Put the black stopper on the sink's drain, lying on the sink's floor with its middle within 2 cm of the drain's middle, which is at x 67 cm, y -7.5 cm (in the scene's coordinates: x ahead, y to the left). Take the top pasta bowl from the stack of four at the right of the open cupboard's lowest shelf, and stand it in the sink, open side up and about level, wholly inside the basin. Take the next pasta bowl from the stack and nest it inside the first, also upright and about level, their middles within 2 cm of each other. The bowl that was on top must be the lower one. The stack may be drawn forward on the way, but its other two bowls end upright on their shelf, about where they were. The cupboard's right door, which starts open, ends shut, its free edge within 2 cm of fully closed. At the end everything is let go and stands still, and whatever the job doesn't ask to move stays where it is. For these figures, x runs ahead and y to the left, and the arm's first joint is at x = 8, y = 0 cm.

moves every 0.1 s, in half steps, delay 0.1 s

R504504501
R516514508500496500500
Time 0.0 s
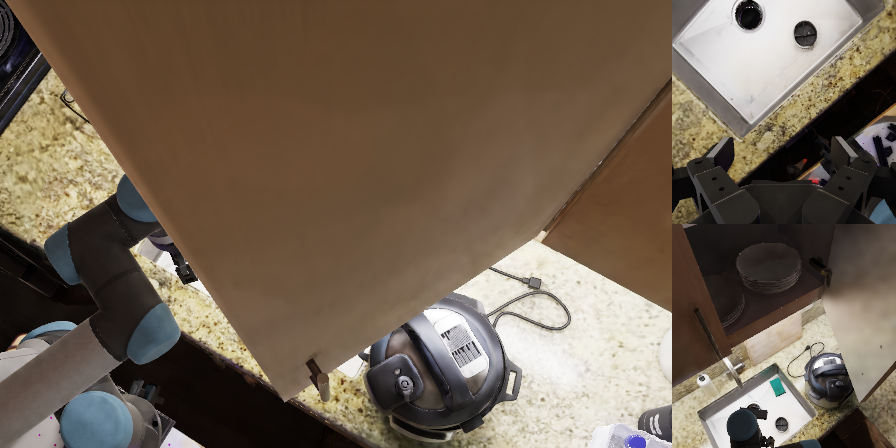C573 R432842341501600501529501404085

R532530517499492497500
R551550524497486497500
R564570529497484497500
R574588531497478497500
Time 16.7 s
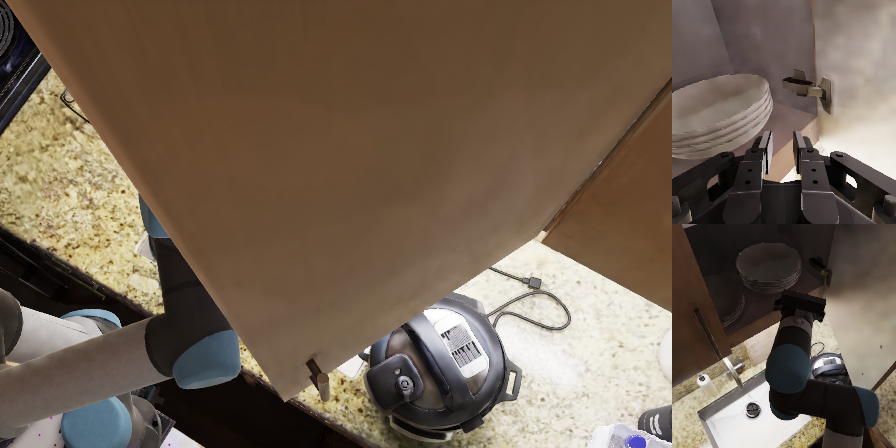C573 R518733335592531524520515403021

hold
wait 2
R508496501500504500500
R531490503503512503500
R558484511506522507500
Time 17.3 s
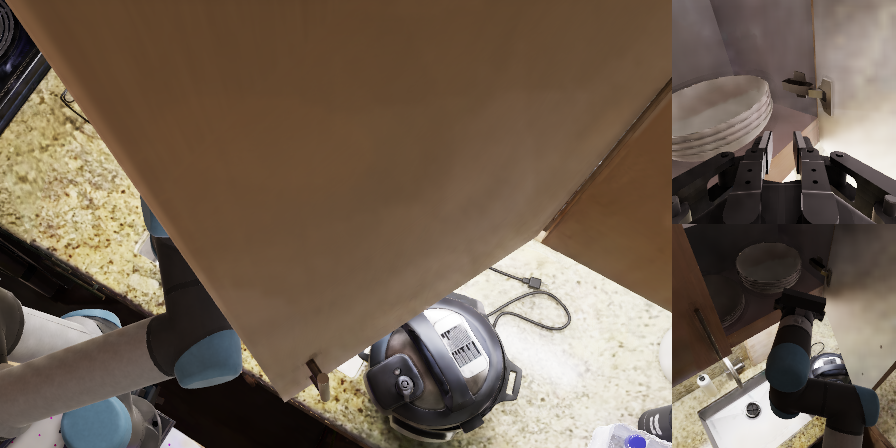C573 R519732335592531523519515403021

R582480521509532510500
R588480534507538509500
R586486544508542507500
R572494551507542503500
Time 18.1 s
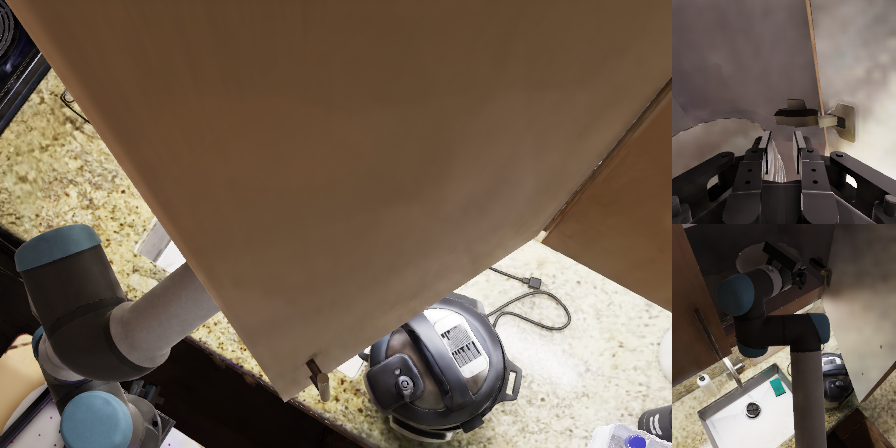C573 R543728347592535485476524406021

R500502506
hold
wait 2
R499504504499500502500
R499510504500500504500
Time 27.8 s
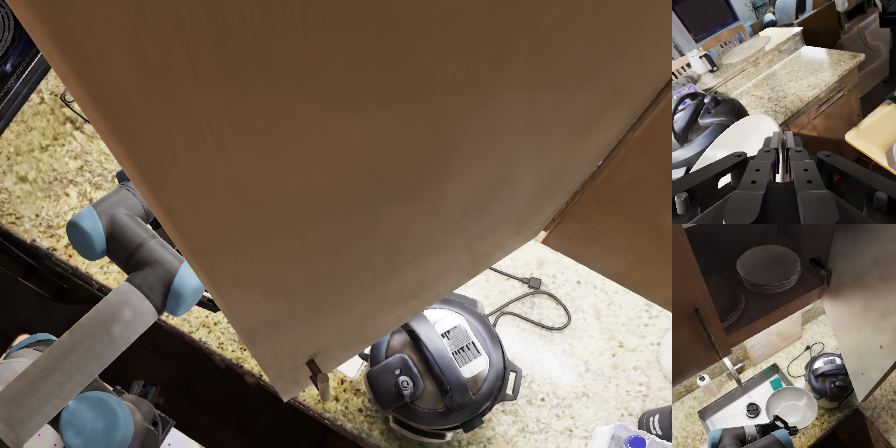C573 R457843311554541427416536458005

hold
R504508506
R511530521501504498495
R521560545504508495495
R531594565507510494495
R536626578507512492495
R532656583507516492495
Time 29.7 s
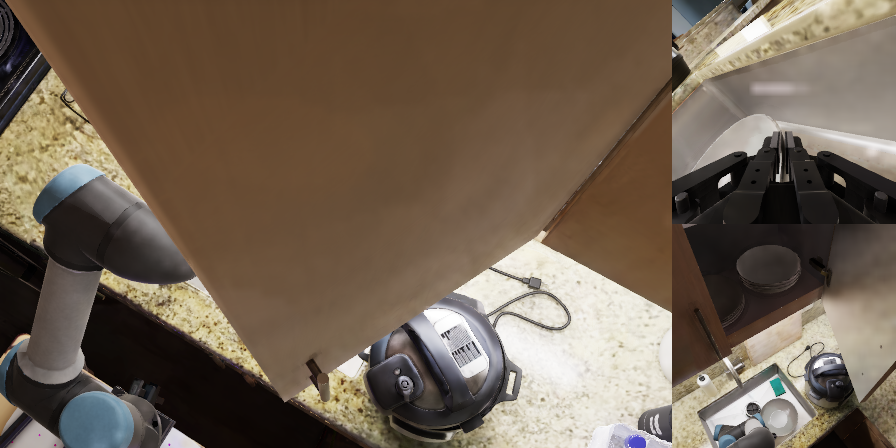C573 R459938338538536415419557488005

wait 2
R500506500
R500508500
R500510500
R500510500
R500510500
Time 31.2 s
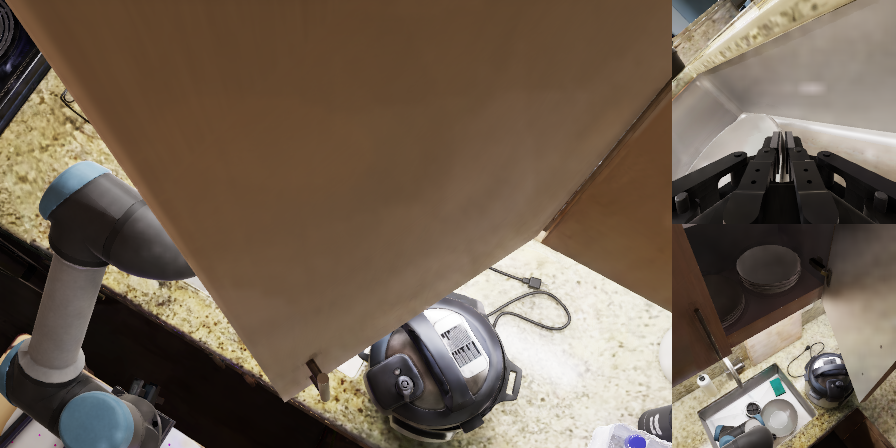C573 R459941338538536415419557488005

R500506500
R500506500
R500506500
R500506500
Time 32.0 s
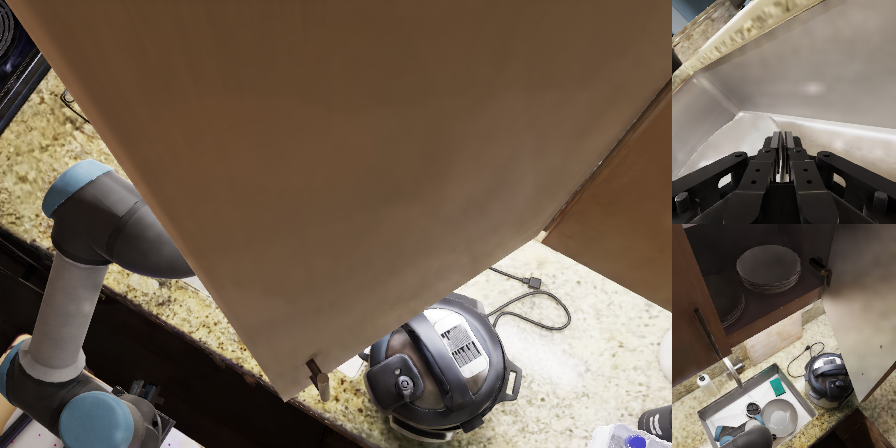C573 R459943338538536415419557488005

hold
R500500500500500500516
R500500500500500500516
R500500500500500500516
R500500500500500500506
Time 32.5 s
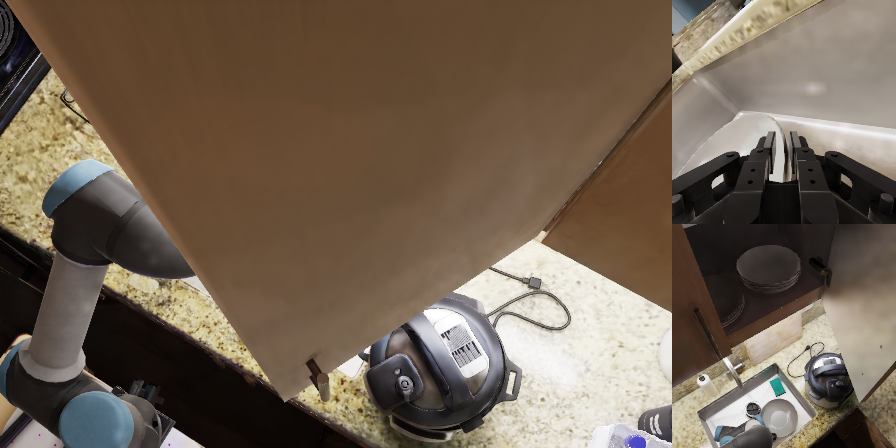C573 R459943338538536415419557488017

R494488498
R488478498
R488480498
R492478499
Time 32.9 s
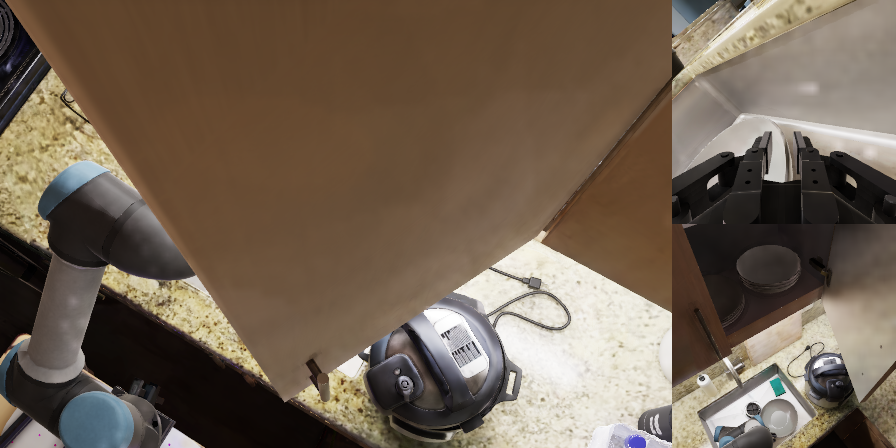C573 R458941338538536415419557488021

R496474499
R496466499
R497478497
R497490497
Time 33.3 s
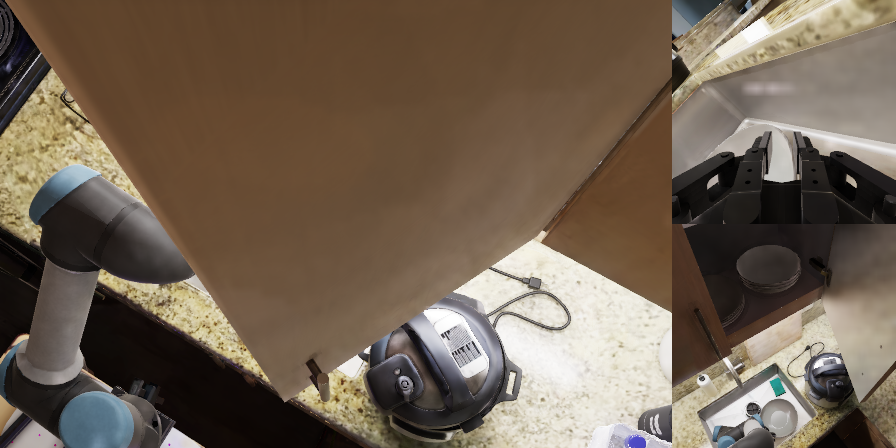C573 R457937338538536415419557488021

R497498497
R497498497
R497498497
R497498497
hold
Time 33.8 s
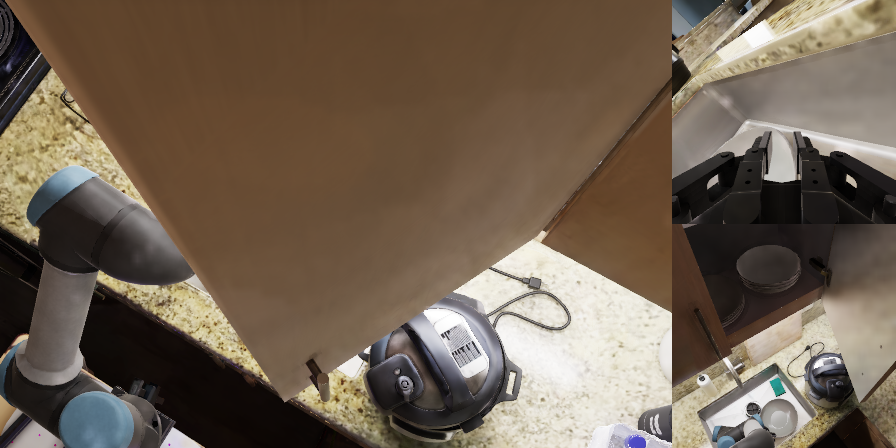C573 R457936338538536415419557488021

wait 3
R504494501504502501500
R514476508510504502500
R527448513521506506500
R543418516531508508500
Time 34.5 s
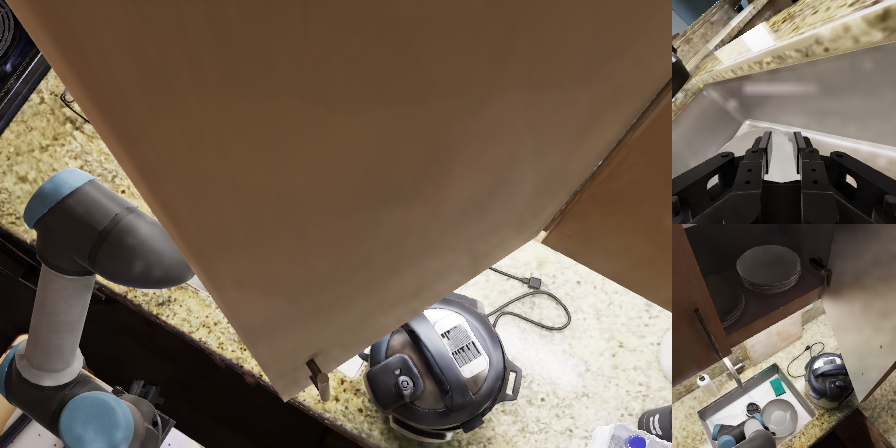C573 R457934338537538415418557491021

R556390515540508507500
R565366514547504505500
R570346508552498503500
R572328502556492500500
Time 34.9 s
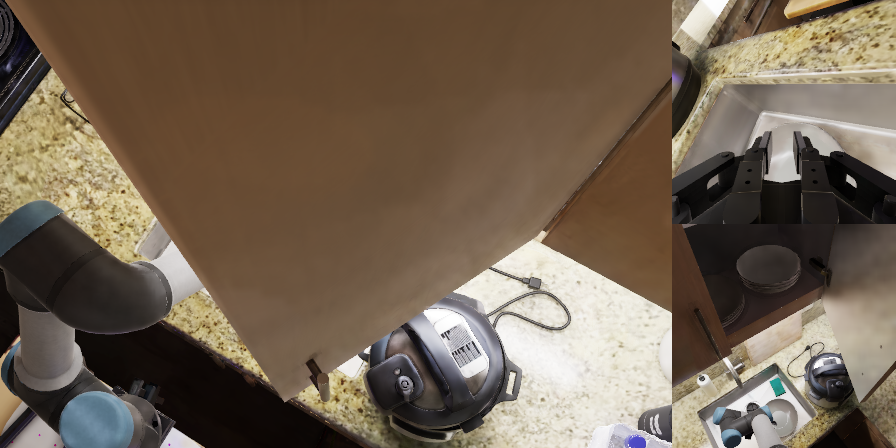C573 R467916341531559425416554507021

R569312492557486492500
R560302482553482486500
R547302473547478479500
R533310465540476475500
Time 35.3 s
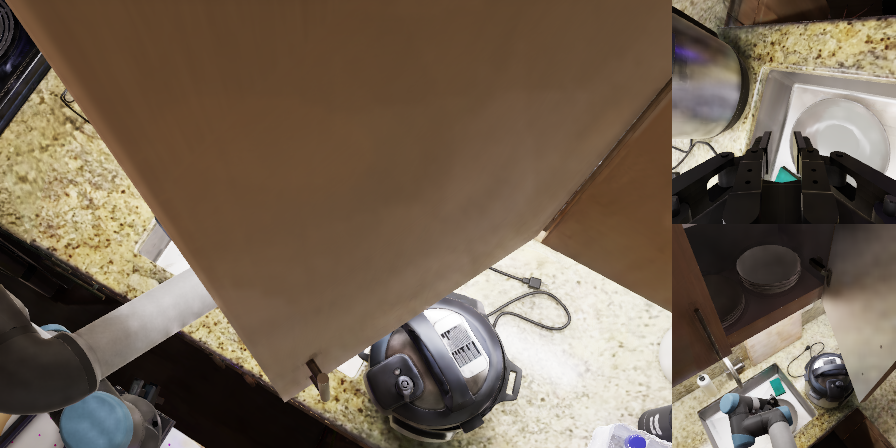C573 R480878340541581457417552520021

R519324462532476472500
R507350464523478473500
R503386471515484478500
R499430480508490486500
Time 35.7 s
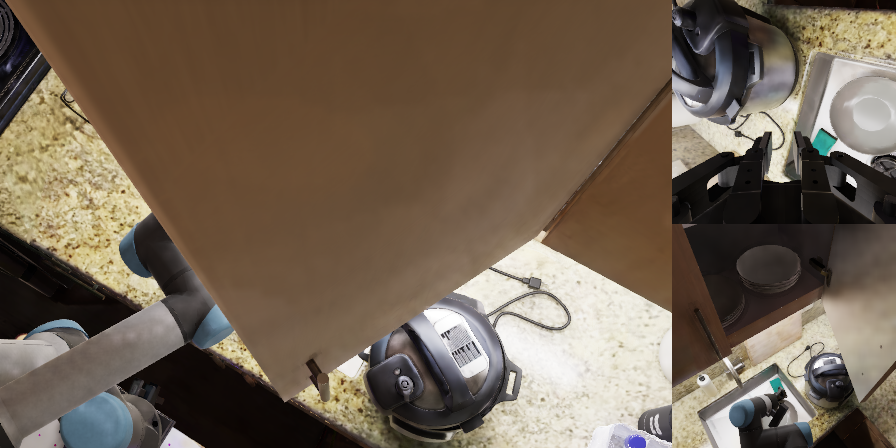C573 R483850335557579479423561520021

R502470490502496494500
R501494496
hold
hold
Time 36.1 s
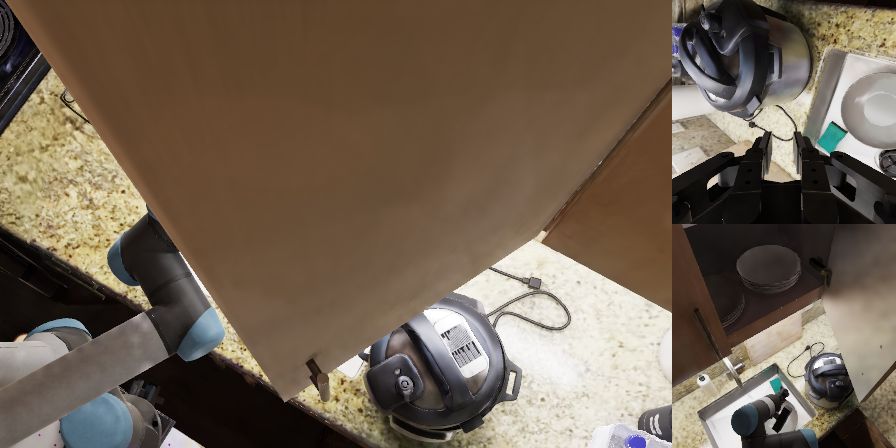C573 R483841332563576484426565518021

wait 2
R504498500
R506492502498496499500
R511484504498492499500
R519472507496488499500
R526460510494484500500
R530450511492480499500
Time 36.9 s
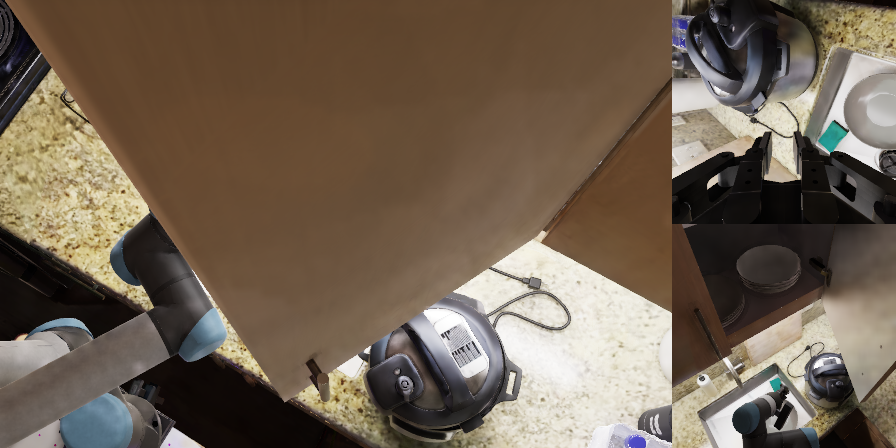C573 R484839333564576486426565514021

R534444513490476498500
R537436514489472496500
R541428516487470495500
R544420515486468492500
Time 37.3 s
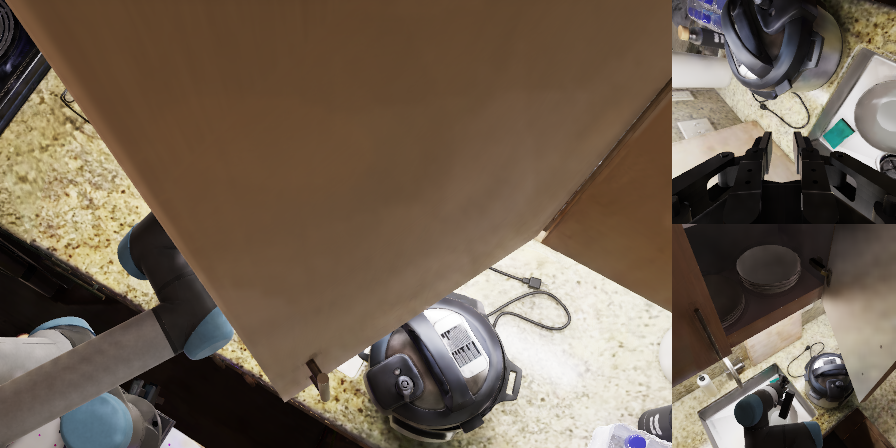C573 R491828336567574491426567497021

R544414513482466491500
R545408511480464490500
R548402510479462488500
R547398507477462487500
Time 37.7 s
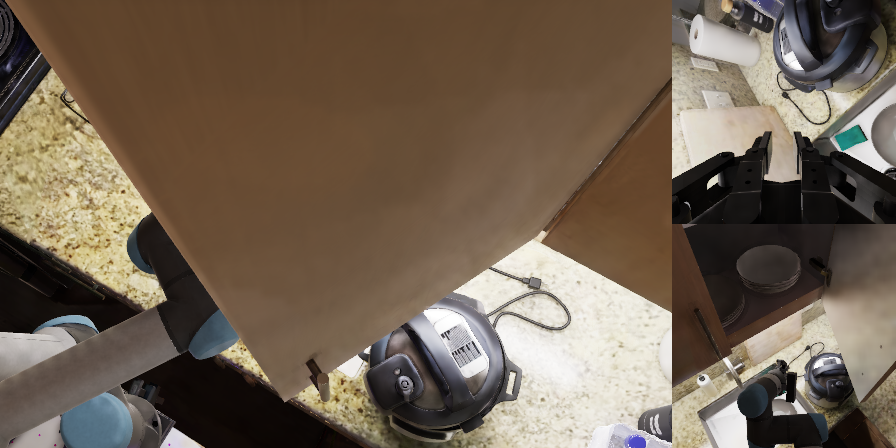C573 R499812338572570499433569473021

R545396506474460484500
R544392504472462483500
R542390503471462480500
R539388500469462480500
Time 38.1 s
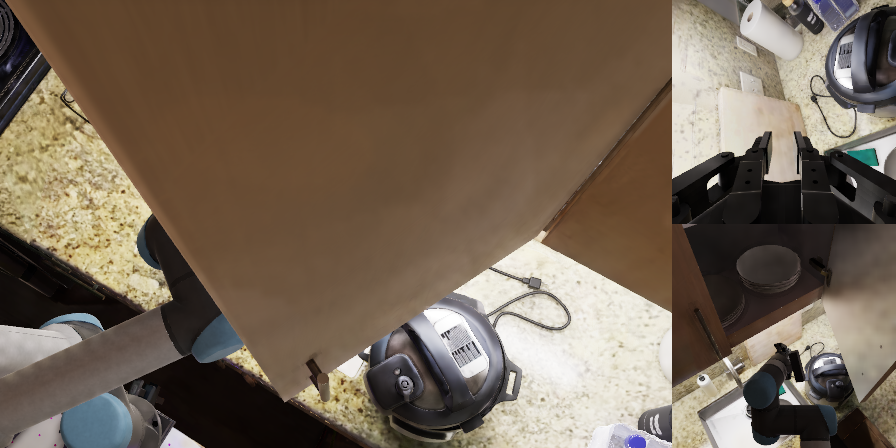C573 R507793339578562507450568447021

R535388498468464477500
R532388495468466477500
R529390496466468476500
R526392495466468476500
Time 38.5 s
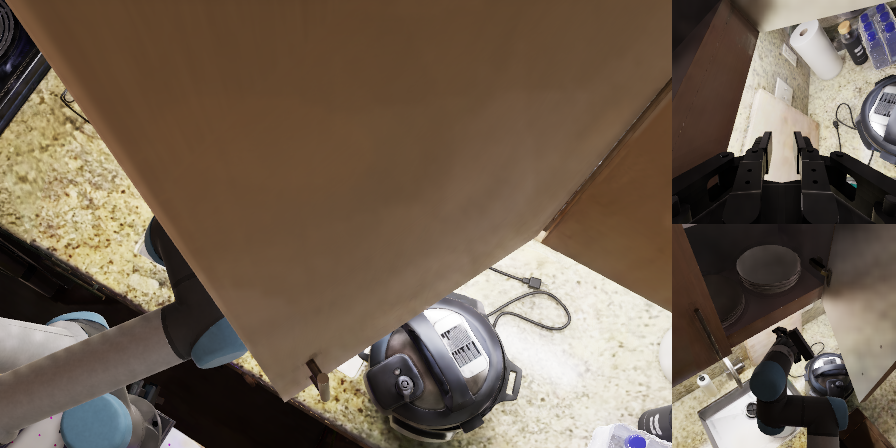C573 R513773339584553513474560425021

R522396493466470476500
R516400491467474474500
R514406491467476474500
R510414491468480477500
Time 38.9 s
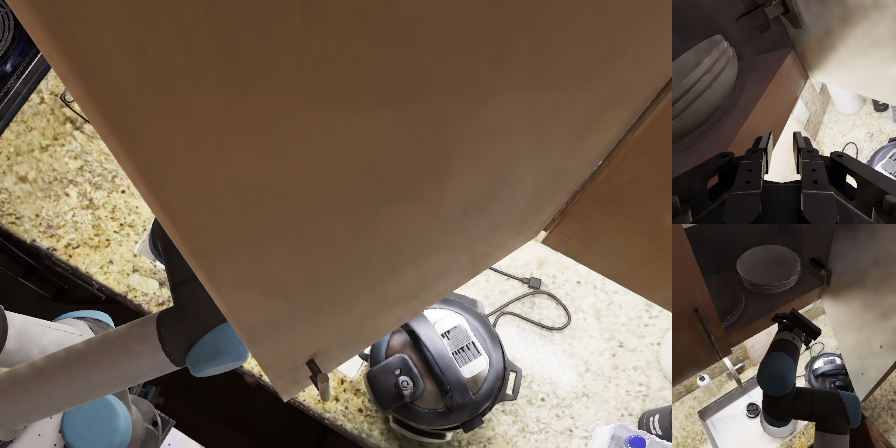C573 R516754337588543519498544410021

R508420490471482480500
R505428491473484481500
R505438491477486482500
R505448493480488484500
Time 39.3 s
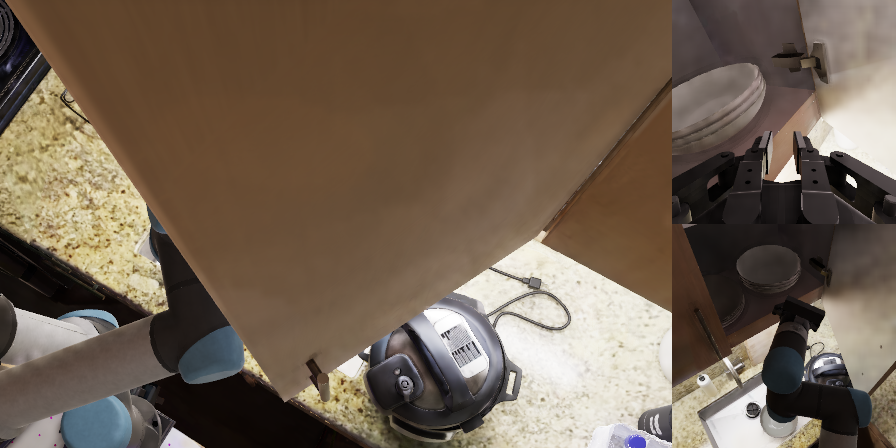C573 R517740336591535522513526404021

R502458494483492487500
R501468496488494491500
R501480498491498495500
R503490499
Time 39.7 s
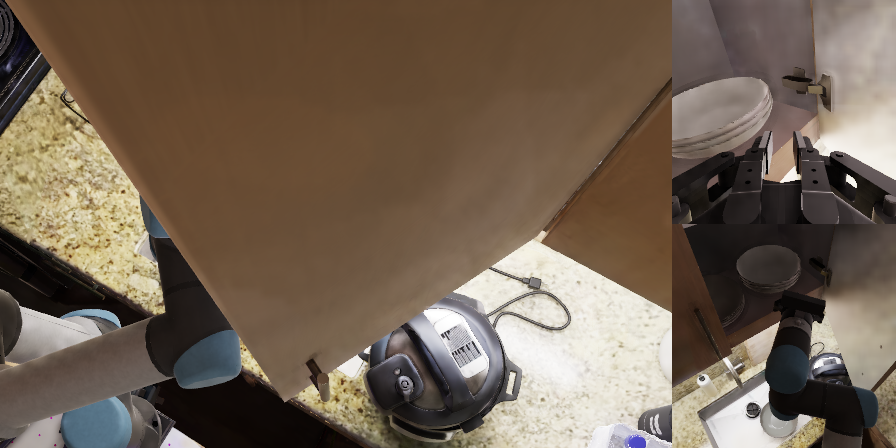C573 R518734335592531524520516403021

R503496499
hold
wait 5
R508498501502502501500
R530494505505510504500
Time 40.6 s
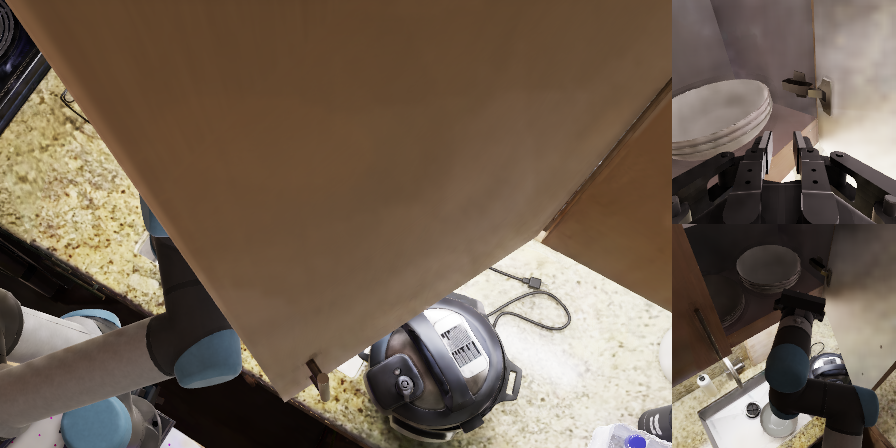C573 R518732335592530524520514403021

R558488511506520507500
R579488522507532509500
R588490534509538510500
R585496546510540508500
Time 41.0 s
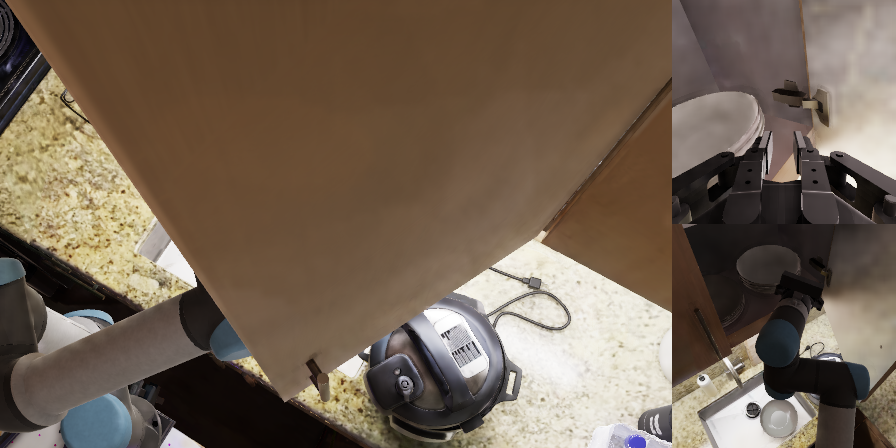C573 R529730337594533511505519402021

R576502553507540503500
R561508553504536500500
R542508548504528500500
R522508532503518499500
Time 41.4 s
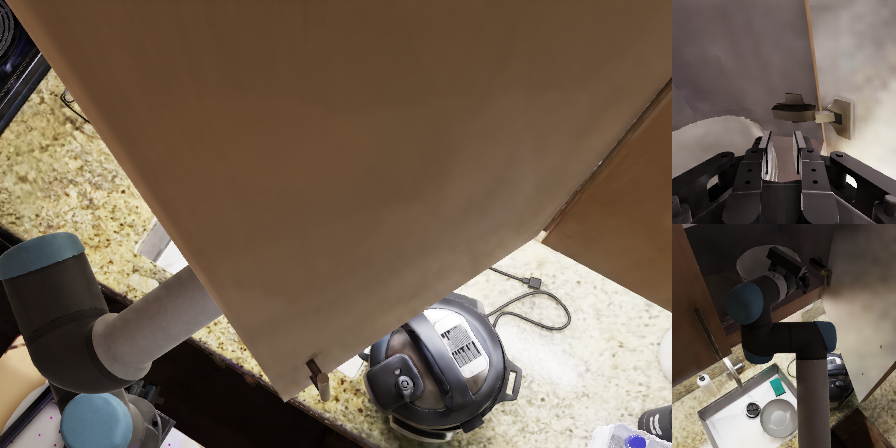C573 R542730346593535490481523405021

R509504516503508499500
R500502504
hold
hold
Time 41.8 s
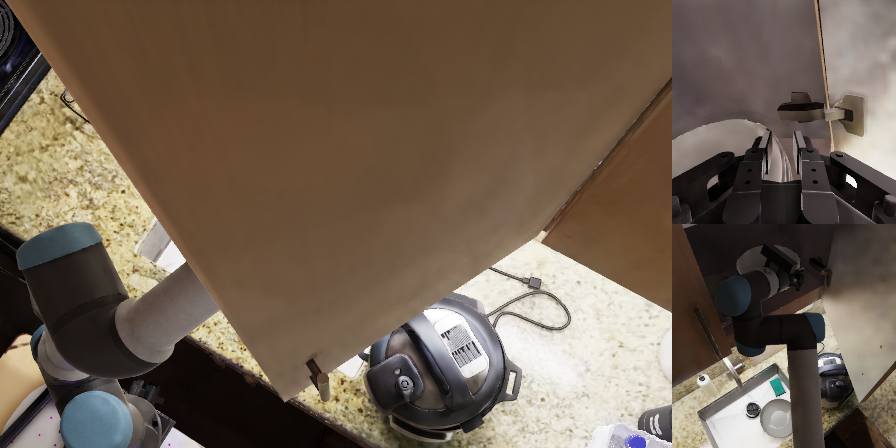C573 R544731349593535485476524406021

hold
R499506504499500502500
R499510504500500504500
R499512504
R501510503500500504500
R501510503
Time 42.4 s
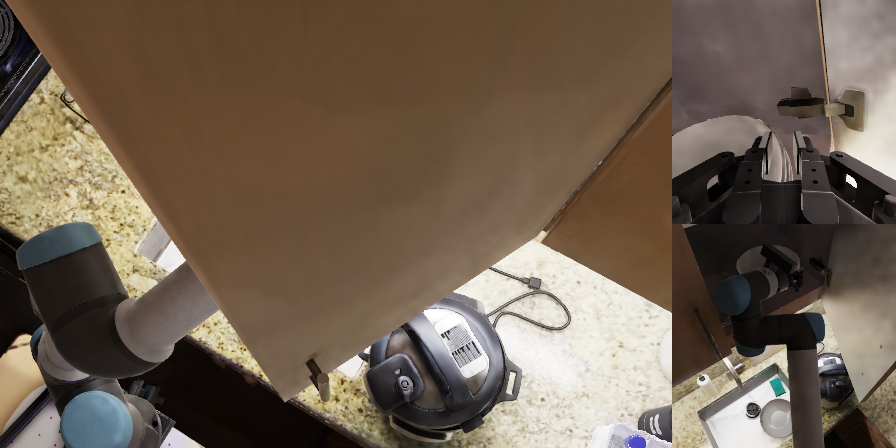C573 R544733349592537485475524406021

R500510504500500504500
R500510504
R499508502503500503500
R499508502
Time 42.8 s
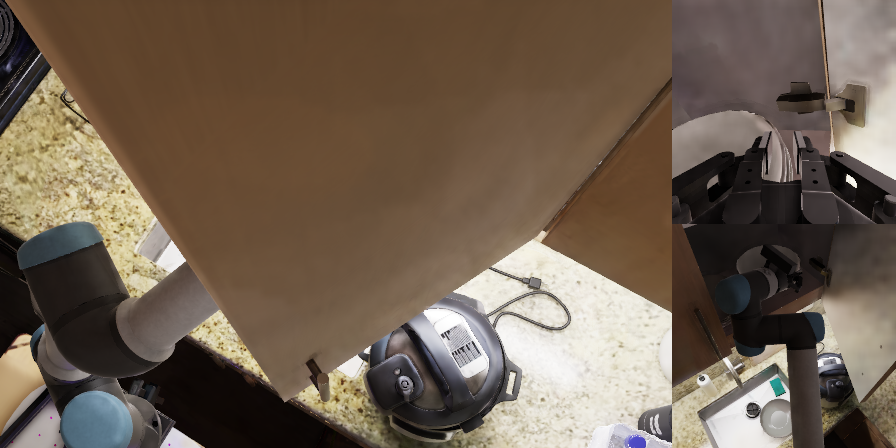C573 R544734350591539485475524406021

R499506502
R499504502
R499504502501500503500
R499506502
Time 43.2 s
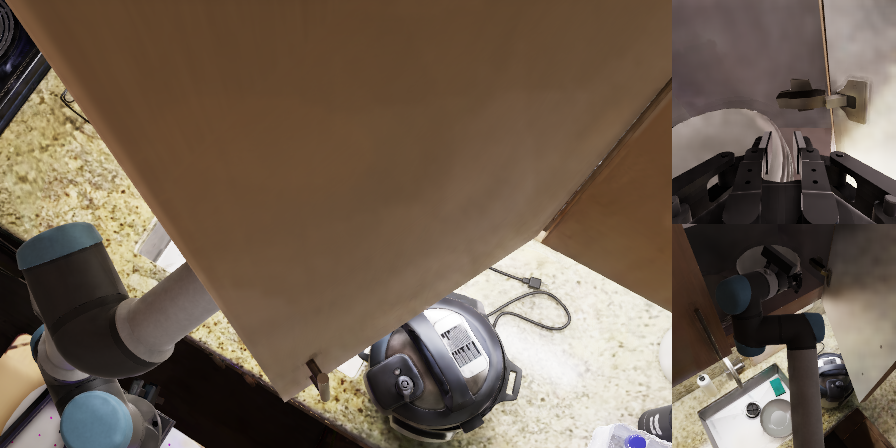C573 R544735350591539486475524406021

R499506502
R499508502499500502500
R499506502
R497506501500500504500
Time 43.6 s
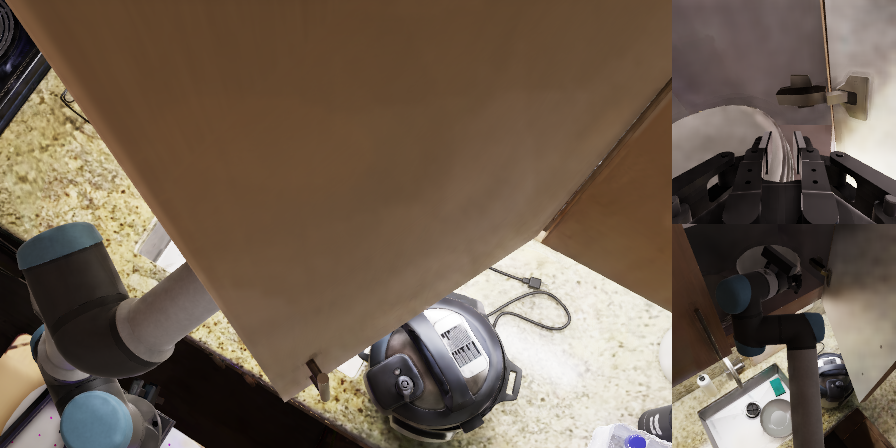C573 R544736350590541486474524406021

R499506502
R499506502
R501506503
hold
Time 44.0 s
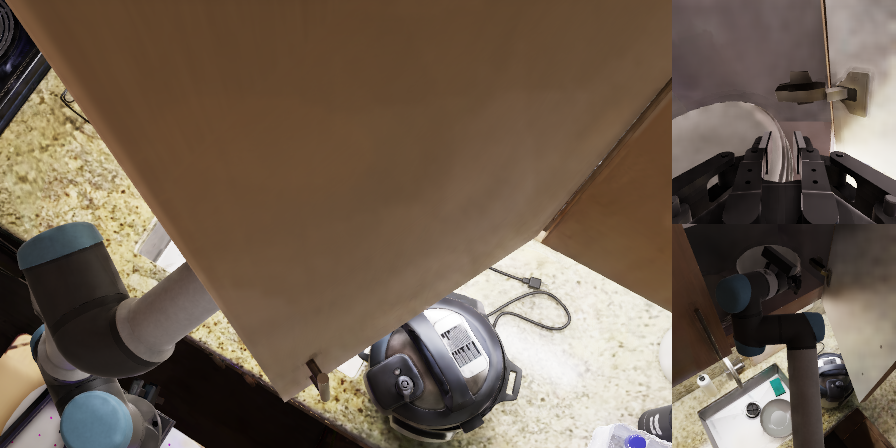C573 R544737350590542486474524407021

hold
hold
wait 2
R498500499500500500480
R498498499500500500480
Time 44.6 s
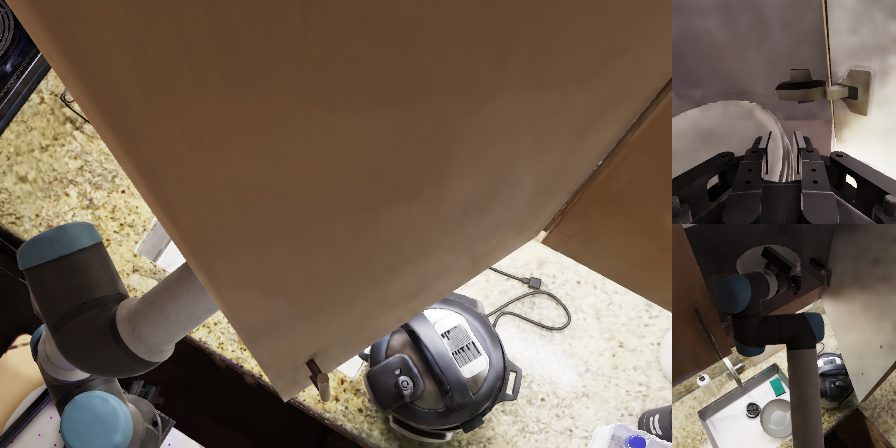C573 R544737350589542486474524407021

R500498500500500500480
R500498500500500500494
R502500501500500500494
R500502500499500502494
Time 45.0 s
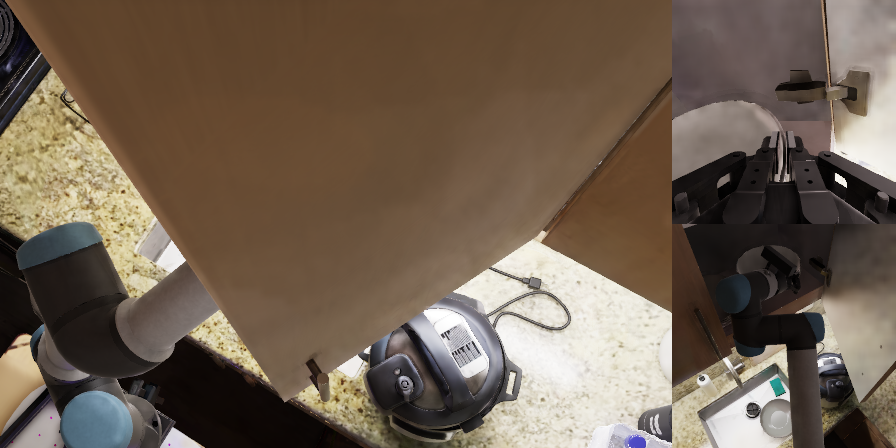C573 R544737350590542486474524407007

R500494500504500501494
R500486500507500498494
R501480498519500495494
R501480496529500492494
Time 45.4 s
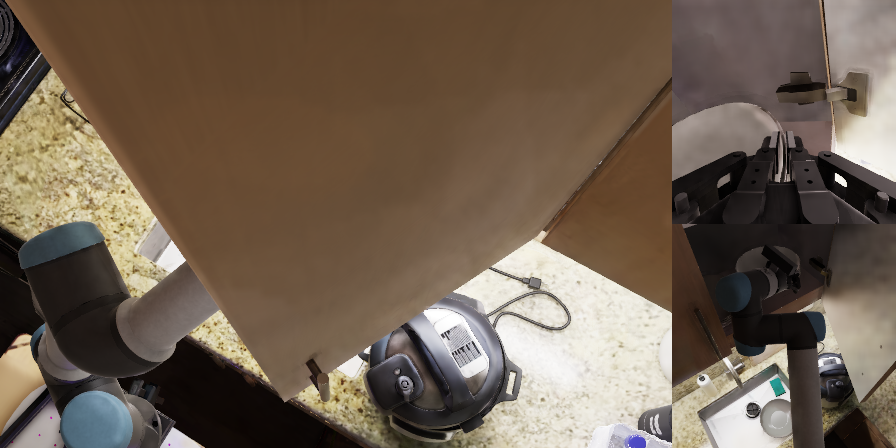C573 R543735350590542487474527407006

R500478494536500490494
R499476491537500488495
R497474486529500492496
R495472481522500493496
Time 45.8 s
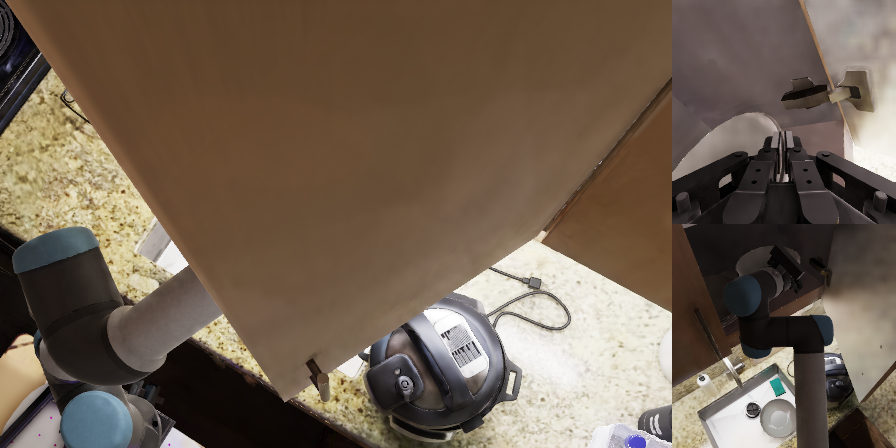C573 R544732350592539496476547415004

R494476483512500496496
R493474480508500497496
R492472477
R491468473
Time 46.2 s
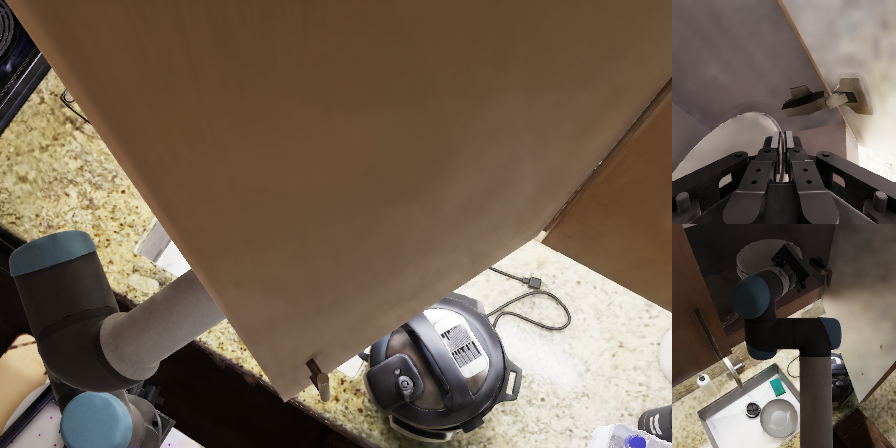C573 R543729348593538499477554419004

R491472479
R492480486
R494486493
R495490496
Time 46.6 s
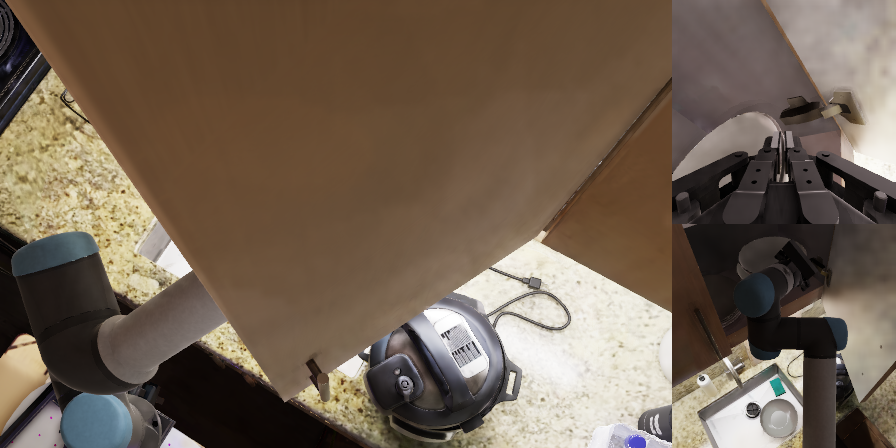C573 R543726345593538499477554419004

R497490497
R497492497
R497492497
R499496497
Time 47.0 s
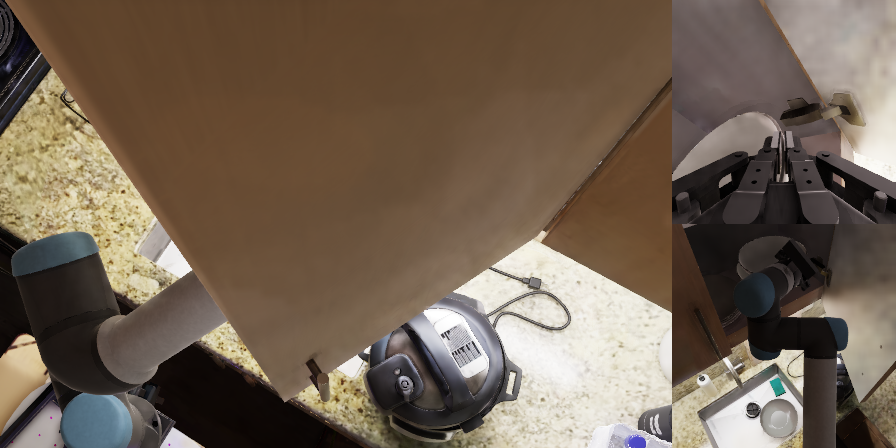C573 R542725344593537499477554419004

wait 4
R478494491502504501496
R423482471507512505496
R346470439512524507496
R277466401516536508496
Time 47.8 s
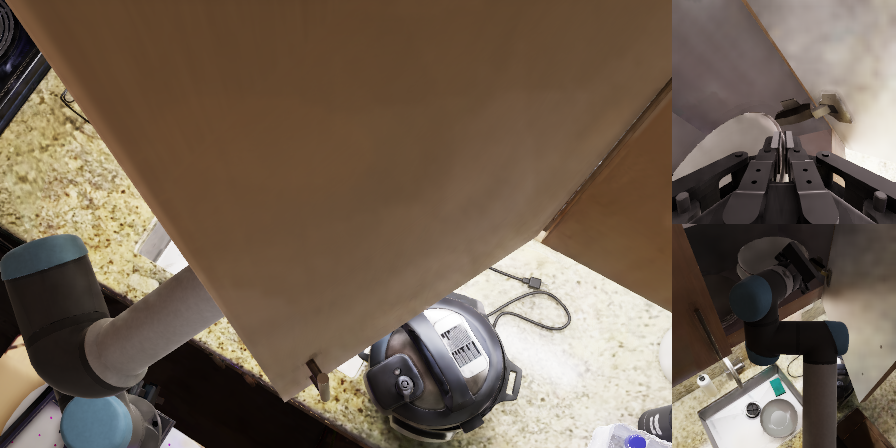C573 R534723341592539495473556422004

R231472369517544506496
R319484407511530504496
R315492395511528500496
R304502375510532497496
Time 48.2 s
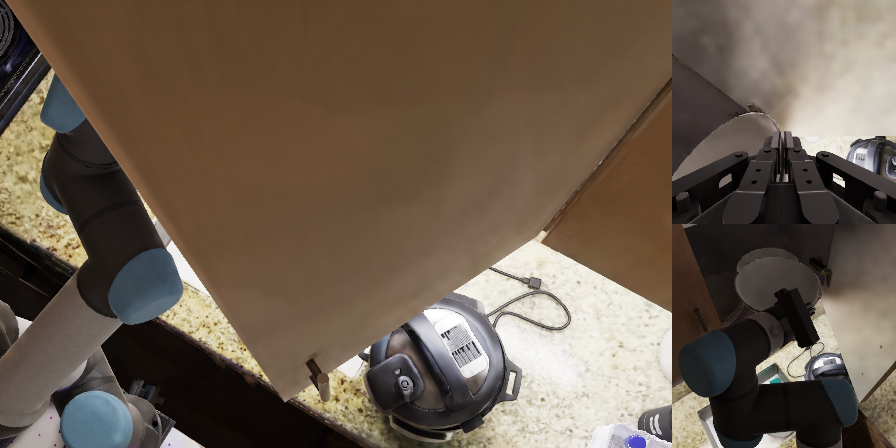C573 R496718322588543480455562435004

R328502391508528497497
R358508401506524496496
R378514410504520495496
R379512408504518495496
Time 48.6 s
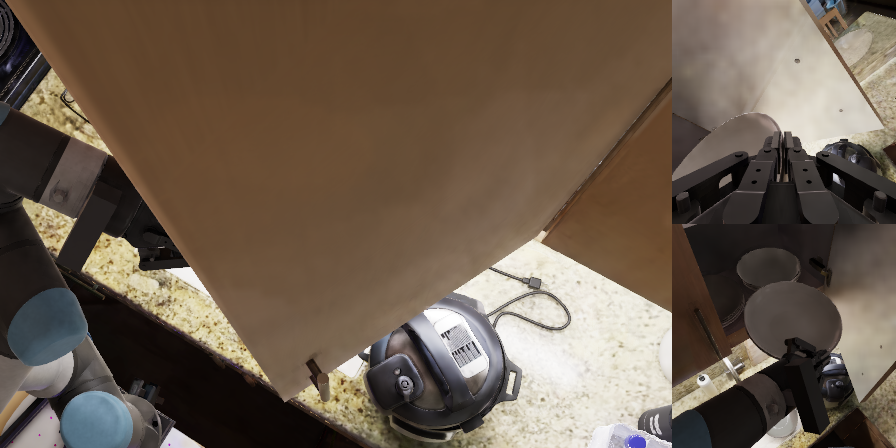C573 R464719302584542467446566447004

R449506461501508496496
R490504492
R503504503
R504504501
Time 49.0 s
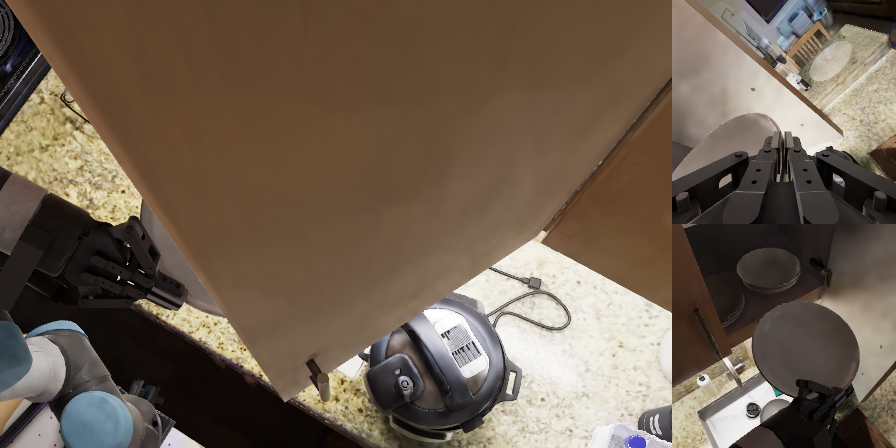C573 R453720293583541463445568452004

R503504503
R504502501
hold
R507512505499502502496
R523542519500504506496
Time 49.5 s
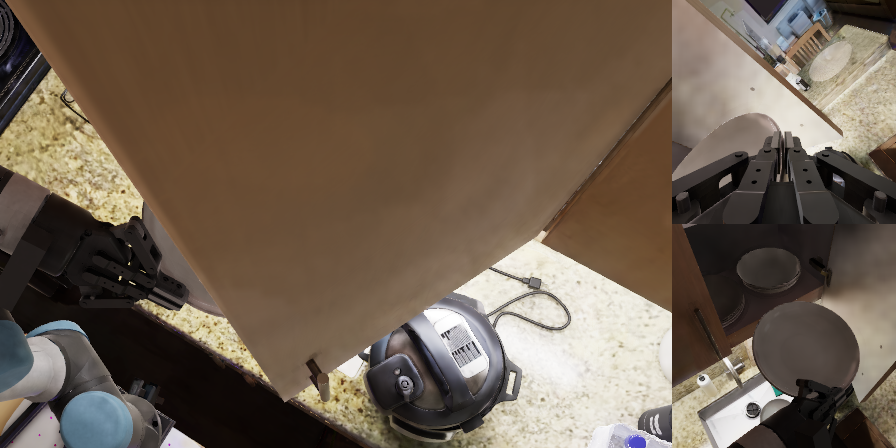C573 R453720293583541462445568451004

R543586538498508512496
R559634557497510518496
R564674567494514521496
R558710572493518523496
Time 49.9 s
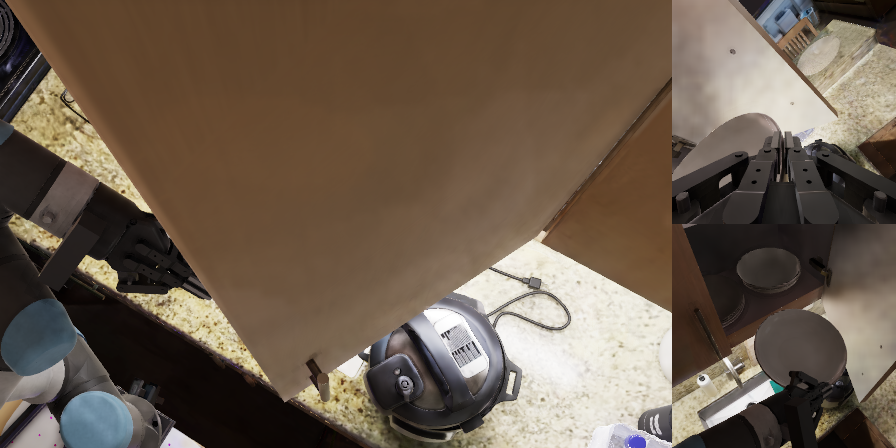C573 R461737300577547458437562454004

R546736569488520521496
R530754561485520518496
R510760547481518516496
R489754528478518513496
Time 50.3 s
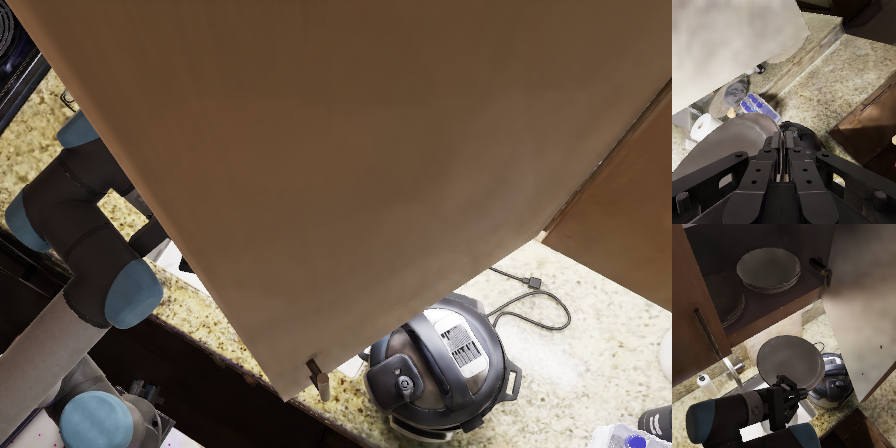C573 R469781312565552445424550458004

R472742511477516510496
R461718496474514505496
R454690485478510502496
R454652480478506500496
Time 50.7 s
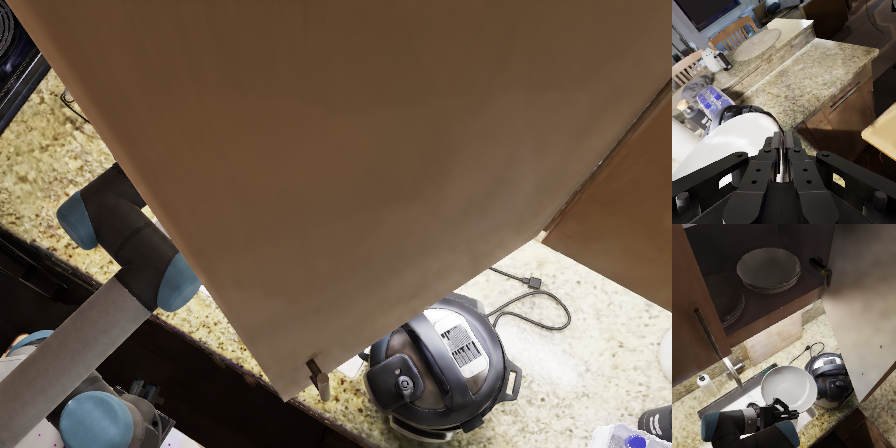C573 R464824314556547432417540460004

R463612479485502501496
R477568487489500500496
R490530492
R496508499
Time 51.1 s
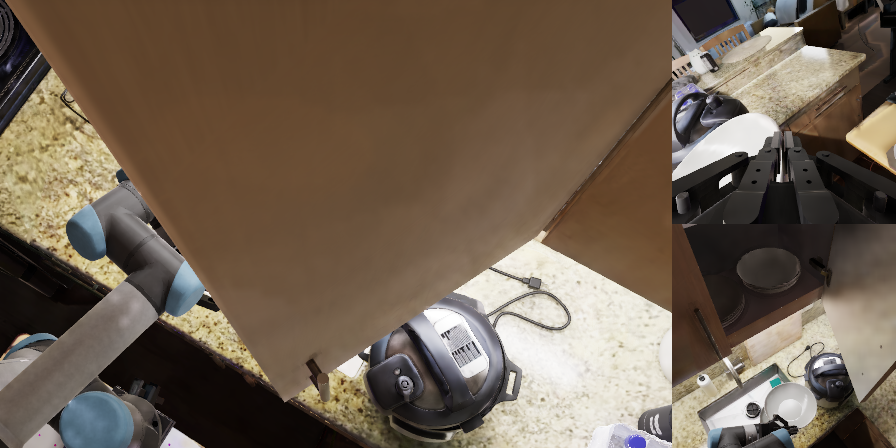C573 R458842311554541427417536458004

R500500500
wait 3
R503508503500502500496
R510528519503504499496
R521558540503508497496
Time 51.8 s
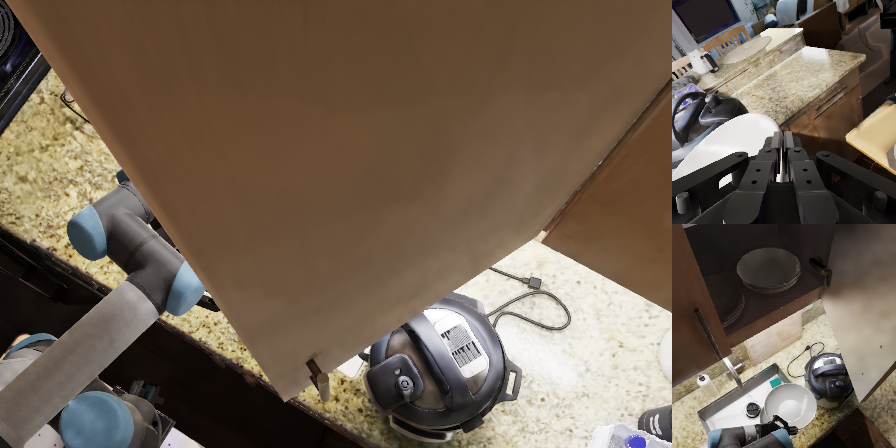C573 R458844311554540427417536458004

R529590563507510494496
R533622575507514492496
R530650582508516490496
R523672580508520490496
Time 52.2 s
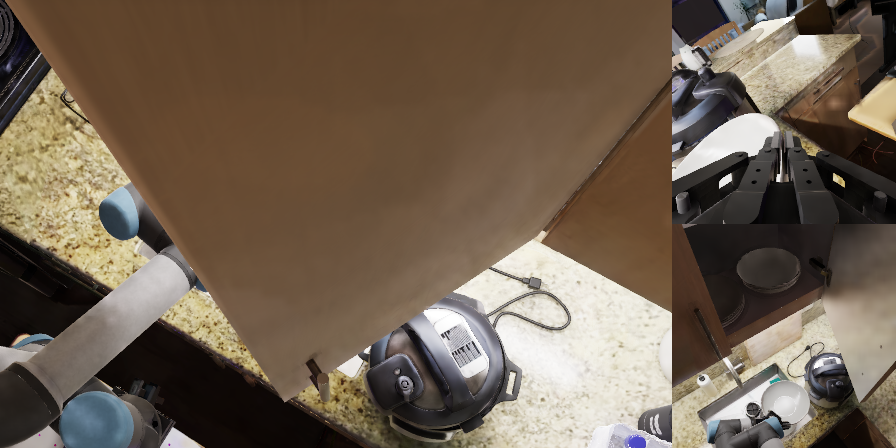C573 R463862322551541424415540465004

R513688573507520488496
R502700561507520488496
R490702548506520485496
R481694533503520486496
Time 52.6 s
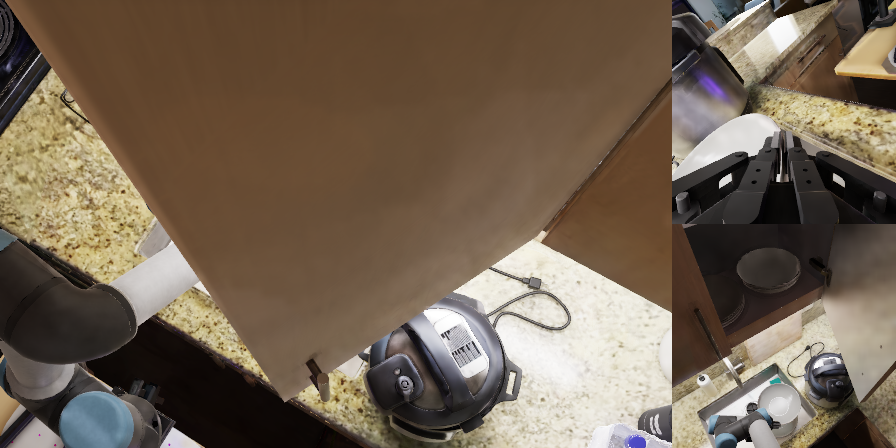C573 R465897335544541420415548478004

R473676520501518485496
R471650508500514489496
R474616501502510490496
R483572500500508494496
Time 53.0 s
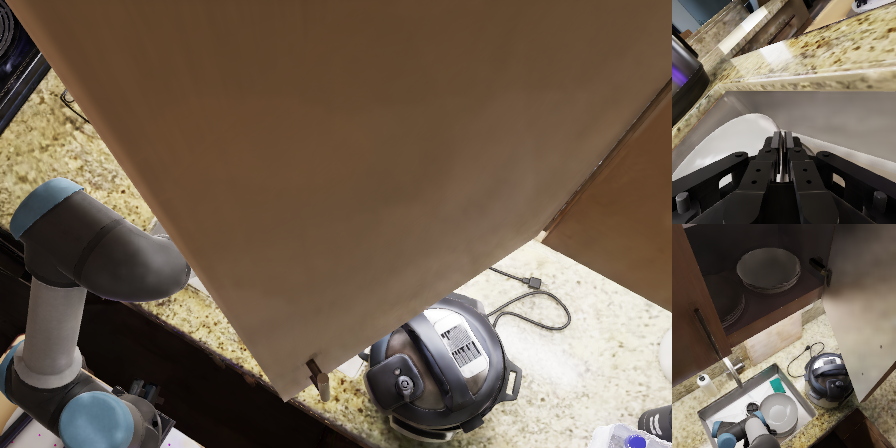C573 R460928338539538416418555487004

R493530502
R497508501
hold
hold
